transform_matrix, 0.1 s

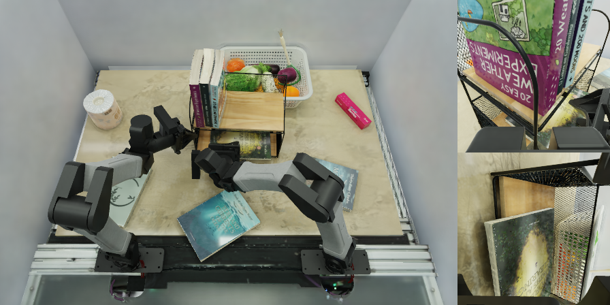R 355 -14 61, 84 1 -54, 54 -3 84, 48. L 375 129 114, 56 -79 -24, -82 -58 2, 3. Camera -154 8 959, 49 0 -87, 1 -100 0
right matrix: 0.010 0.542 0.840 0.355 1.000 -0.031 0.008 -0.014 0.030 0.840 -0.542 0.061; gripper: 0.048
left matrix: 0.152 -0.816 0.557 0.375 -0.188 -0.577 -0.795 0.129 0.970 0.016 -0.241 0.114; gripper: 0.003

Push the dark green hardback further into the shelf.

right matrix: 0.018 0.554 0.832 0.370 1.000 -0.006 -0.018 -0.023 -0.005 0.832 -0.554 0.048; gripper: 0.050
left gripper: 0.000
